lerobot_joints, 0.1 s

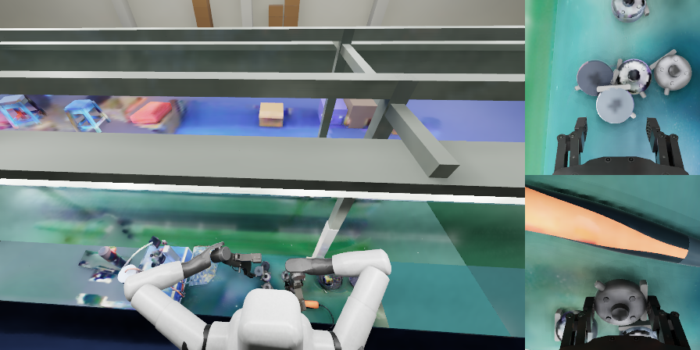R joints 106 33 -126 -123 -12 -16 61, 258 -124 30, -3 -5 -100, -23 97 -4, 54. L joints -96 65 114 -121 -50 30 -33, 327 89 85, 8 -55 -83, -100 -2 -8, 62. Camera -44 9 1203, 69 4 -72, 5 -100 -1
{"right_j1.pos": 105.8, "right_j2.pos": 32.7, "right_j3.pos": -126.1, "right_j4.pos": -122.9, "right_j5.pos": -11.5, "right_j6.pos": -15.8, "right_j7.pos": 61.1, "right_grip.pos": 74, "left_j1.pos": -95.7, "left_j2.pos": 65.1, "left_j3.pos": 113.5, "left_j4.pos": -121.4, "left_j5.pos": -50.4, "left_j6.pos": 30.2, "left_j7.pos": -32.7, "left_grip.pos": 86}

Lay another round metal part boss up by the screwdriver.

{"right_j1.pos": 105.8, "right_j2.pos": 32.2, "right_j3.pos": -127.0, "right_j4.pos": -122.7, "right_j5.pos": -11.9, "right_j6.pos": -15.4, "right_j7.pos": 60.2, "right_grip.pos": 17, "left_j1.pos": -95.7, "left_j2.pos": 64.3, "left_j3.pos": 113.7, "left_j4.pos": -121.2, "left_j5.pos": -49.8, "left_j6.pos": 31.2, "left_j7.pos": -32.3, "left_grip.pos": 87}
